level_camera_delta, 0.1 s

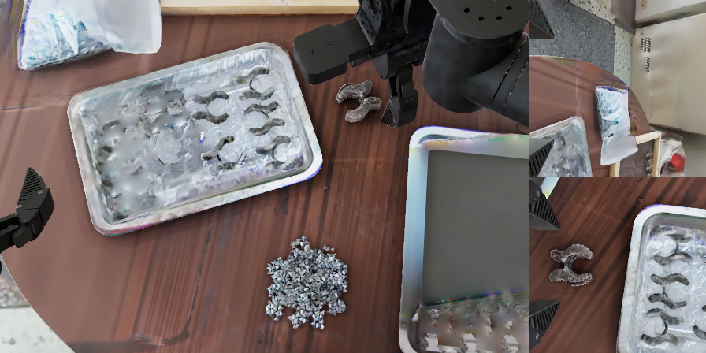R 144 916 421, 0 100 -1, -40 1 91, 83. L -313 816 272, -6 59 81, 99 -3 10, 108. Camera 945, 0 95 31, 100 0 0

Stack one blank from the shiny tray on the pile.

R500500500500500500525
